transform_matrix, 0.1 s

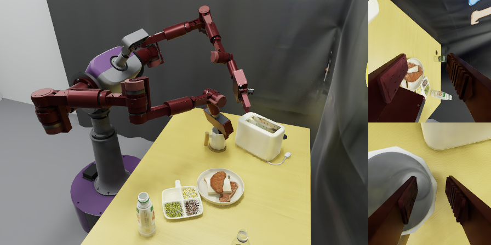R 698 137 99, 21 33 -92, 84 -54 0, 34. L 798 126 298, 56 -68 -47, 8 -52 85, 46. Base. Camera 1003 -968 949, -36 74 -56, 90 43 0
right matrix: 0.499 0.841 0.209 0.698 0.774 -0.541 0.328 0.137 0.389 -0.002 -0.921 0.099; gripper: 0.034
left matrix: 0.823 0.082 0.562 0.798 0.517 -0.515 -0.683 0.126 0.233 0.853 -0.467 0.298; gripper: 0.046
base: 0.000 0.000 0.000

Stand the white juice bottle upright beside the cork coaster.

right matrix: 0.500 0.840 0.209 0.697 0.774 -0.542 0.327 0.136 0.388 -0.002 -0.922 0.100
left matrix: 0.823 0.083 0.561 0.798 0.518 -0.515 -0.683 0.126 0.233 0.853 -0.467 0.298
